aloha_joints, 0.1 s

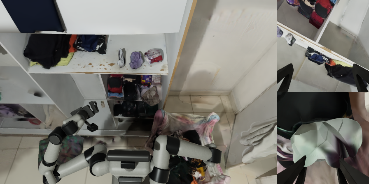R joints -26 85 -82 -115 -80 -7 -29, 178 -301 -471, 11 0 -99, 31 95 4, 44. L joints 40 77 127 -136 32 -35 -91, 279 240 91, 80 -4 -60, -27 86 -43, 89. Camera -137 -41 920, 53 1 -85, 2 -100 0
[0.699, 1.341, 2.221, -2.372, 0.565, -0.610, -1.595, 0.99, -0.445, 1.482, -1.427, -2.004, -1.391, -0.117, -0.500, 0.49]

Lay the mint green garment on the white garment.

[0.699, 1.341, 2.221, -2.372, 0.565, -0.610, -1.595, 0.99, -0.547, 1.633, -1.476, -2.151, -1.372, -0.167, -0.517, 0.00]
